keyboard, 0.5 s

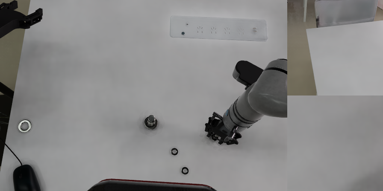R 192 770 114, -7 99 -11, 84 0 -54, 28. L -293 638 411, 26 58 77, 95 0 -32, 62. Camera 801, 0 96 28, 100 0 0

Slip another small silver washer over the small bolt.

R> a11 r48 s7
